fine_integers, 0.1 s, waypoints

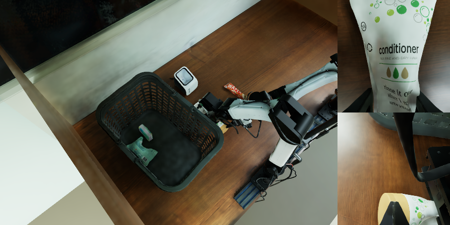R 257 257 74, 24 79 -57, 95 -8 30, 0. L 354 265 21, 30 -19 -94, -5 -98 18, 39. Camera 121 720 1011, 35 -28 -89, -64 -77 -1
25737,25724,7420,-16878,-18065,-11669,0,35369,26503,2134,29214,-371,4496,3902

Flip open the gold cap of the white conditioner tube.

26045,25555,6319,-17154,-17904,-11746,0,35369,26499,2134,29281,-352,4566,2870
